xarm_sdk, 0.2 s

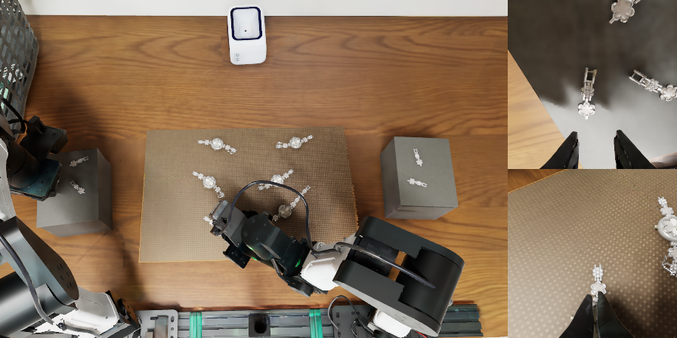R 198 71 27, 45 68 -57, 84 -55 1, 3. L 250 389 135, -2 -1 -100, -25 -97 1, 22. Camera -8 32 903, 36 -4 -93, -3 -100 3
right.set_servo_cartesian([198.1, 70.8, 26.5, 178.9, -55.2, 57.8])
right.set_gripper_position(24)
left.set_servo_cartesian([249.8, 389.4, 134.8, 179.5, 0.9, -14.6])
left.set_gripper_position(192)

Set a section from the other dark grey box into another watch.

right.set_servo_cartesian([198.0, 70.7, 26.5, 178.9, -55.1, 57.8])
right.set_gripper_position(19)
left.set_servo_cartesian([249.8, 394.6, 125.0, 179.5, 0.9, -18.3])
left.set_gripper_position(196)
